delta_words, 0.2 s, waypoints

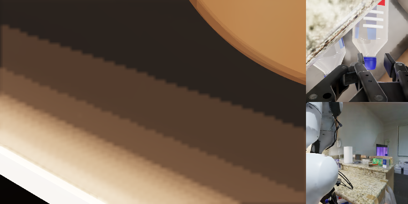R 107 807 760, 7 90 42, 95 -19 26, 38. Camera 741, 0 63 78, 100 0 0

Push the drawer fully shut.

R right 1 up 2 away 1 tipaway 0 open 7
